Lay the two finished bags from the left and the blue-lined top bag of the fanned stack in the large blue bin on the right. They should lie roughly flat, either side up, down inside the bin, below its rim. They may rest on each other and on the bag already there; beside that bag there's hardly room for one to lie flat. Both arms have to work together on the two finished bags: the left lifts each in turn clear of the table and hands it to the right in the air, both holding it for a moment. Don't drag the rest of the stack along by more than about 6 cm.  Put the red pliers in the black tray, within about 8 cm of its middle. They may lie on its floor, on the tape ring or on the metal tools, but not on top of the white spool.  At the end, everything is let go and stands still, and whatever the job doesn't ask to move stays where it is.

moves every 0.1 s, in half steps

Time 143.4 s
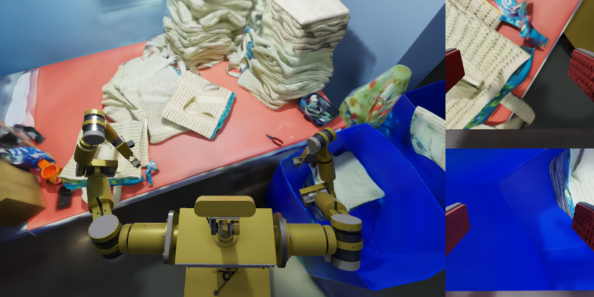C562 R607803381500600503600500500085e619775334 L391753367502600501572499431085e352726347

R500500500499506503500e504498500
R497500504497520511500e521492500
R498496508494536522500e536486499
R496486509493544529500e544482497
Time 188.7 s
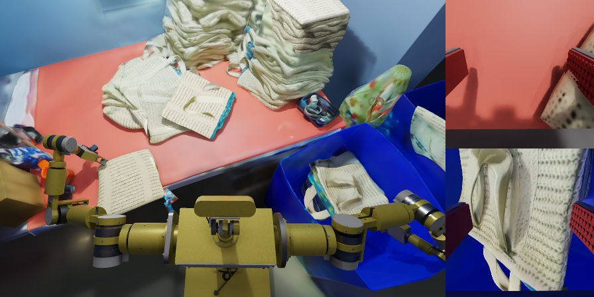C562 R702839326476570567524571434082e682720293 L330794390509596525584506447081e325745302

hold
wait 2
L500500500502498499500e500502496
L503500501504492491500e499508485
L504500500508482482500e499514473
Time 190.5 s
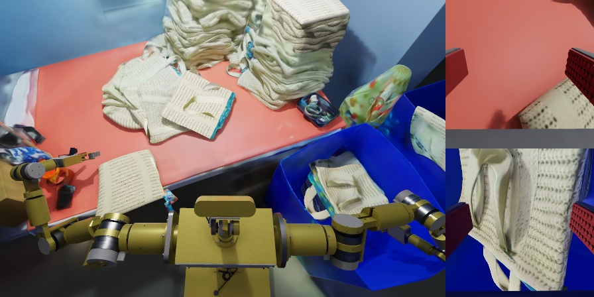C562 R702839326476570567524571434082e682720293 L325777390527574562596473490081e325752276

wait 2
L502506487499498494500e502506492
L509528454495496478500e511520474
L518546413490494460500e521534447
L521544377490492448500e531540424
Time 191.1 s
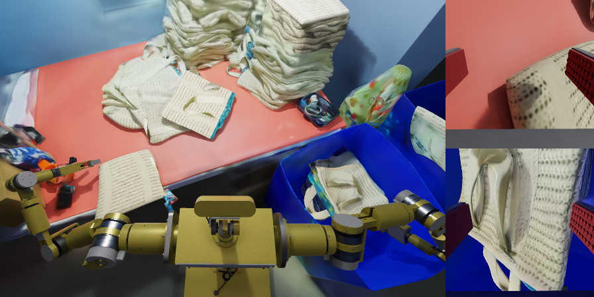C562 R702839326476570567524571434082e682720293 L329783377542569559587452495081e328756268

L518526353496488443500e543540404
L512498343502486444500e550530391
L501472344507484451500e551516393
L494454360513484461500e549504402
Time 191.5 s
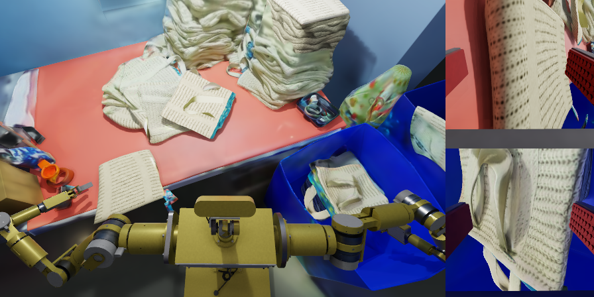C562 R702839326476570567524571434082e682720293 L331780344559546566562421499081e337762247

L491454388512488475500e540496423
L492468431507492487500e524494453
L495488475503496496500e510498481
L499500494
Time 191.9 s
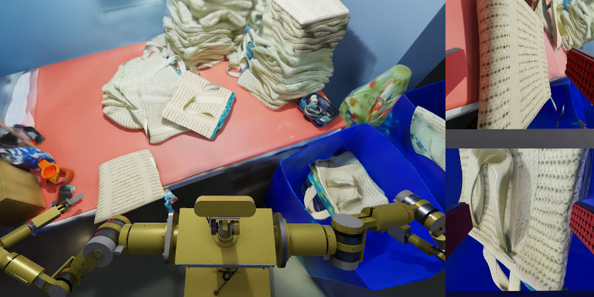C562 R702839326476570567524571434082e682720293 L330774332559537571555416498081e343761238

L500500500
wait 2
L495510478500494491500e514510492
L491538425495480471500e547534477
L502566374493468449500e583554464
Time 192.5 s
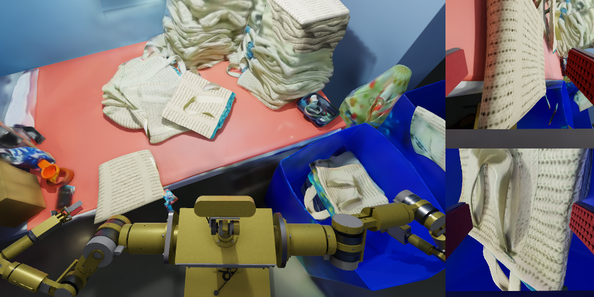C562 R702839326476570567524571434082e682720293 L330780320558530576541409505081e349766235

L527576353498466437500e603562464
L545568370502470442500e599552473
L543542420502480462500e569534485
L519516472501492486500e528514494
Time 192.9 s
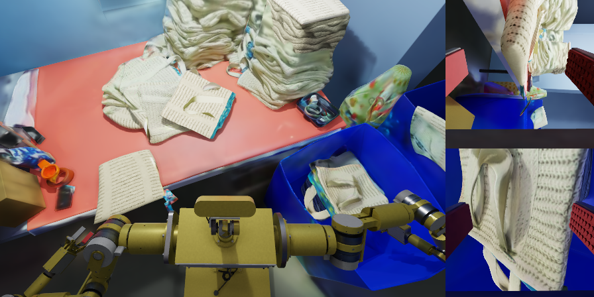C562 R702839326476570567524571434082e682720293 L337792297550511586506401509081e366775229

L503504496
hold
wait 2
L508504511e508510507
L528512542499502498500e527534529
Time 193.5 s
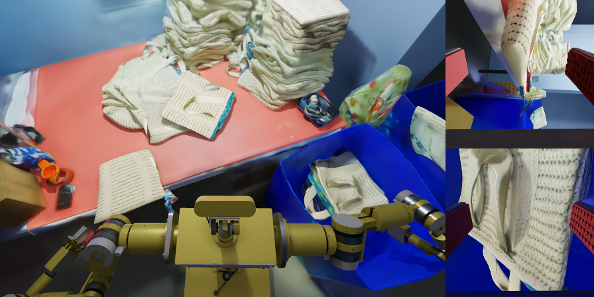C562 R702839326476570567524571434082e682720293 L339793299551511586505401509081e368778231

L548516574e546558555
L555512593e557566571
L548506588e555556570
L531500561501498502500e537536551
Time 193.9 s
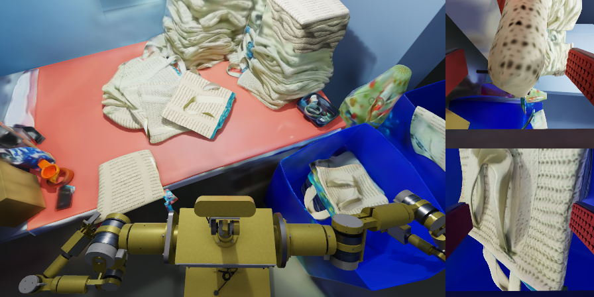C562 R702839326476570567524571434082e682720293 L349796316551511585505401510081e378789243

L512498526e519514522
L502500504
hold
hold
hold
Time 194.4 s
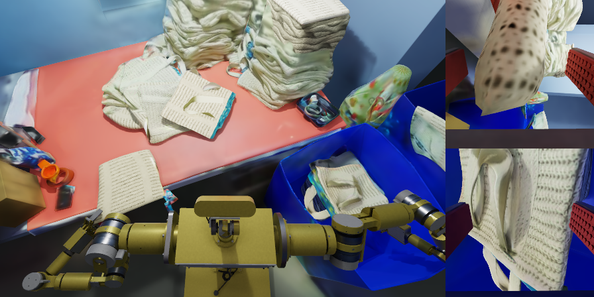C562 R702839326476570567524571434082e682720293 L350795318551511585506401510081e379790246

L500498500504500498460
L500498500505500497460
L500496500505500497460
L500494500507500496460
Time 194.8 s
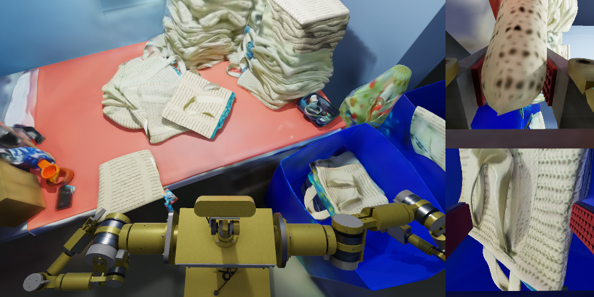C562 R702839326476570567524571434082e682720293 L350795318550507586503400507030e379791246

L500492500509500495468
L500490500509500495473
L498486501507500496475
L498480501507500496475
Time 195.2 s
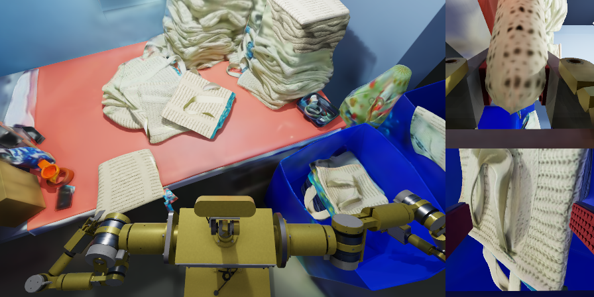C562 R702839326476570567524571434082e682720293 L350792318551501586500400501026e379791247

L500476500507500496475
L500472500508500498490
L500472500506500499490
L500472500505500497490
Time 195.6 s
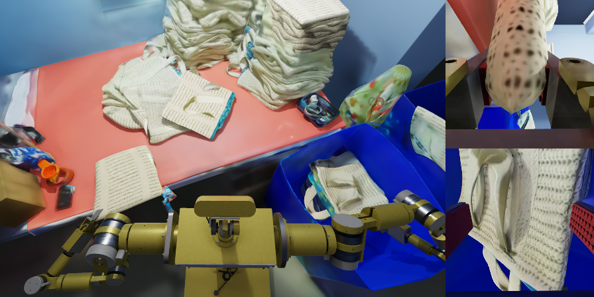C562 R702839326476570567524571434082e682720293 L350787318551496586498400496026e379791247

L500472500
L500472500
L500472500
L500474500
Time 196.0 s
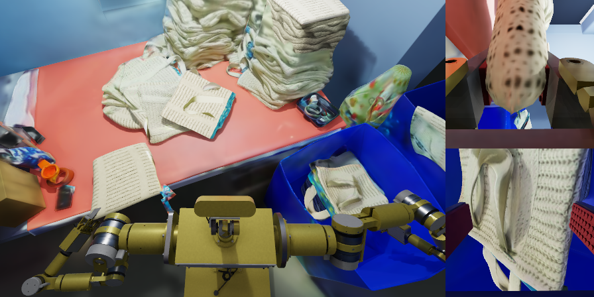C562 R702839326476570567524571434082e682720293 L350781319551495586498400496026e379791247

L500486500
hold
hold
hold
L516502509499504498490e508506510
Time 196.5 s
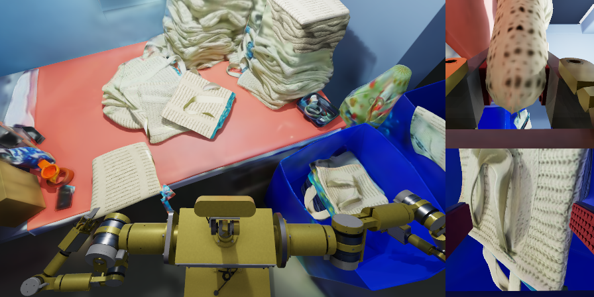C562 R702839326476570567524571434082e682720293 L351779319551495586498400496026e380791248

L560508538498514492490e526520538
L613510573499528485490e548534574
L655498595499538482490e565538606
L676474604504544486490e575532628
